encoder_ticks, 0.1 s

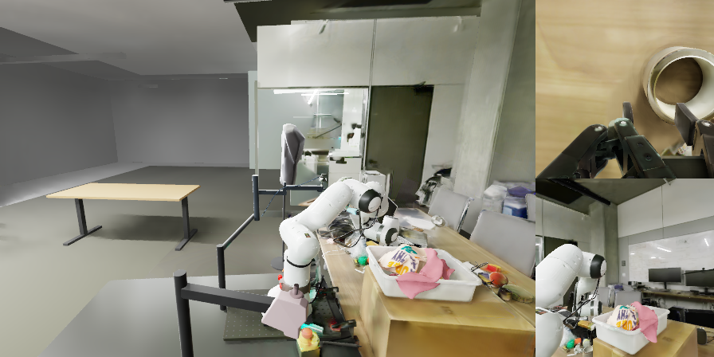R joints 16 46 17 -101 -19 142 43, 537 338 82, -3 0 -100, -3 100 0, 39. Camera -115 -976 913, -1 98 -20, 100 1 0
2226,2575,2244,895,1836,3665,2538,39

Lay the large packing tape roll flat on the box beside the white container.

2243,2568,2232,849,1814,3720,2574,40
